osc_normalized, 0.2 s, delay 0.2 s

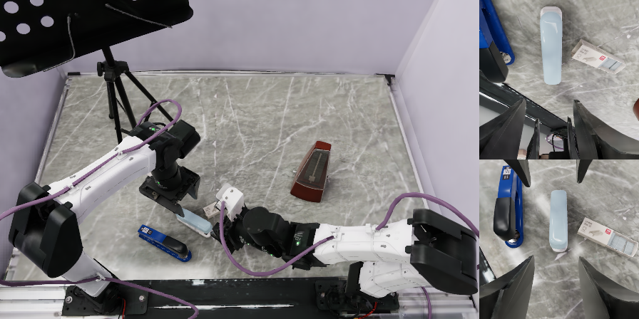R 149 31 114, 50 76 -42, 83 -56 0, 49. L 201 116 128, 1 0 -100, 84 -54 1, 52. Camera -183 8 952, 53 -3 -85, -2 -100 2

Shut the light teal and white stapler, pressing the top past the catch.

[-0.006, 0.003, -0.001, 0.000, 0.000, 0.000, -0.13, 0.004, 0.030, 0.018, 0.003, -0.006, -0.003, -0.17]
